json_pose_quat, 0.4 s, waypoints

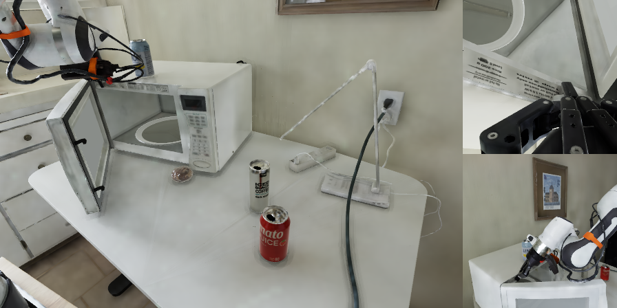R 603 452 296, 46 42 -78, -67 74 1, 0. Camera 10 -386 504, 76 42 -49, 46 -89 -5
{"arm": {"position": [0.603, 0.452, 0.296], "rotation": [0.309, -0.336, 0.881, 0.122], "gripper": 0.000}}

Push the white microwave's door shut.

{"arm": {"position": [0.612, 0.459, 0.300], "rotation": [0.321, -0.335, 0.877, 0.128]}}
